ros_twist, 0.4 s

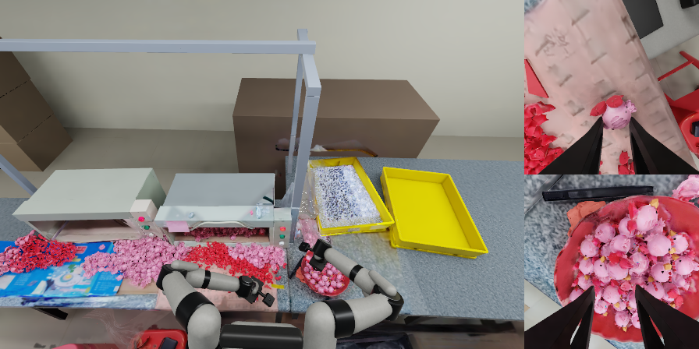R 398 -252 99, -1 0 -100, 82 -57 -1, 41. L 270 61 27, -1 1 -100, -87 49 2, 27. Camera -105 -12 1255, 69 4 -72, 4 -100 -1

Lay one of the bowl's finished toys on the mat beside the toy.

right_twist: {linear: {x: 0.001, y: -0.002, z: 0.000}, angular: {x: 0.00, y: 0.00, z: 0.00}}
right_gripper: {position: 0.042}
left_twist: {linear: {x: 0.000, y: 0.001, z: 0.000}, angular: {x: 0.00, y: 0.00, z: 0.00}}
left_gripper: {position: 0.022}
